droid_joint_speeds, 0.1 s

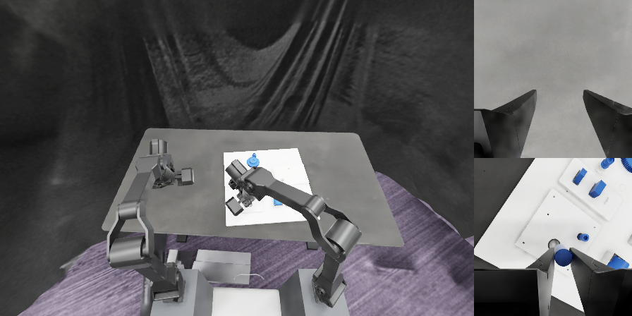R joints 43 103 78 -50 11 2, 308 -9 92, 32 3 -95, 60 -78 17, 13. L joints 7 93 72 -50 0 0, 359 296 119, 33 4 -94, 12 -99 0, 50. Camera -90 22 844, 62 2 -78, 0 -100 -2

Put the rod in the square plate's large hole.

[0.01, 0.04, -0.09, 0.13, 0.00, 0.00, 0.91, 0.00, 0.00, 0.00, 0.00, 0.00, 0.00, 0.41]
